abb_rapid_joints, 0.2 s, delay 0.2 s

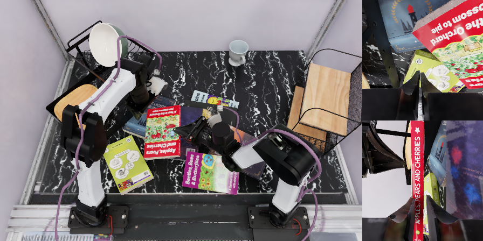R joints 42 104 30 62 -7 74, 287 35 113, 64 75 -19, 7 -31 -95, 15. L joints -23 113 99 -72 0 17, 339 180 128, 8 -4 -100, -63 -77 -2, 0. Camera -172 10 975, 50 1 -86, 1 -100 -1
T_ROB_R: MoveAbsJ [42.5,103.6,30.3,61.6,-6.9,74.3], vmax, fine, tool0;
T_ROB_R: g_MoveTo 15.0;
T_ROB_L: MoveAbsJ [-22.6,113.0,99.5,-71.7,0.3,17.3], vmax, fine, tool0;
T_ROB_L: g_MoveTo 0.0;

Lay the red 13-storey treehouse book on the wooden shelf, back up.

T_ROB_R: MoveAbsJ [41.8,99.5,29.6,59.1,-5.2,69.7], vmax, fine, tool0;
T_ROB_R: g_MoveTo 0.4;
T_ROB_L: MoveAbsJ [-23.3,106.6,92.6,-68.6,4.2,13.5], vmax, fine, tool0;
